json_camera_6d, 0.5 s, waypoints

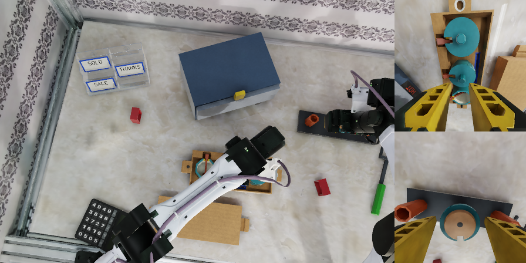R 435 -24 918, 2 0 100, 100 3 -2, 79. L 106 101 850, 5 20 98, -12 97 -19, 27. Camera 946, 0 -24 -97
{"right": {"position": [0.435, -0.024, 0.918], "rotation": [0.031, -1.000, -0.004, 0.999, 0.031, -0.021], "gripper": 0.079}, "left": {"position": [0.106, 0.101, 0.850], "rotation": [0.992, 0.108, -0.070, -0.119, 0.974, -0.194], "gripper": 0.027}}

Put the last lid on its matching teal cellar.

{"right": {"position": [0.437, -0.024, 0.919], "rotation": [0.034, -0.999, -0.005, 0.999, 0.034, -0.009], "gripper": 0.079}, "left": {"position": [0.104, 0.100, 0.839], "rotation": [0.991, 0.105, -0.085, -0.118, 0.977, -0.177], "gripper": 0.028}}
